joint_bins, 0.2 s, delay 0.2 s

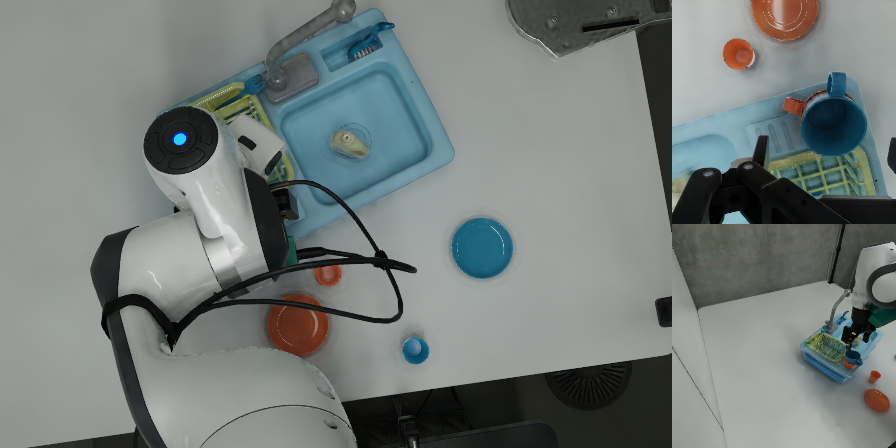R joints -3 24 11 -118 -7 131 14, 543 73 206, -17 -2 -99, 1 100 -2, 87. Camera 459 -38 1154, 7 -1 -100, -17 -99 0

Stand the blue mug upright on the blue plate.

128 128 128 128 128 128 129 255
